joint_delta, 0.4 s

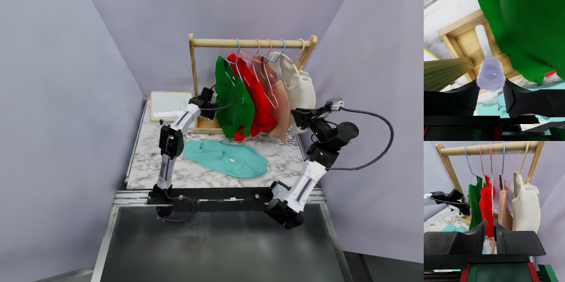R joints -39 49 64 -2 -62 13, 269 -322 435, 91 40 10, 40 -92 -2, 20. L joints -27 129 122 -47 -1 -2, 491 53 128, 52 -25 -81, -43 -90 1, 54. Camera -165 44 952, 49 -1 -87, -2 -100 0

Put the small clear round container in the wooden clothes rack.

R500500500500500500501 L500515497498498501484
